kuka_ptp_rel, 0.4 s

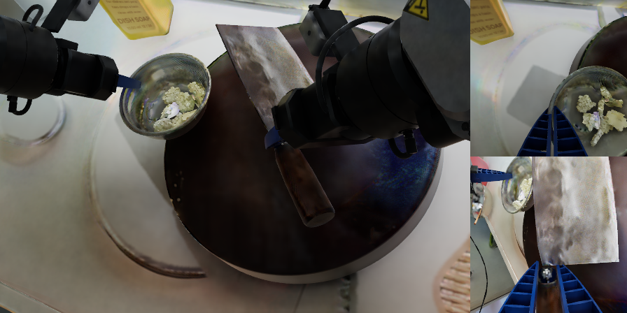R joints -80 -27 59 -55 66 -68 83, 420 112 136, -16 70 -70, 57 -51 -64, 23. L joints -18 70 -5 -98 -108 -71 -110, 447 381 102, 43 -16 -89, 6 -98 21, 3. Camera 204 -140 693, 28 45 -85, 45 -84 -30

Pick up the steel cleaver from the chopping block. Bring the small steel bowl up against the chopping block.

R: PTP_REL {A1 -7.21, A2 0.87, A3 10.21, A4 -5.94, A5 14.44, A6 3.68, A7 3.55}
R: GRIP(0.0)
L: PTP_REL {A1 -7.38, A2 -1.42, A3 -7.51, A4 0.34, A5 6.48, A6 -1.34, A7 14.52}
L: GRIP(0.0)
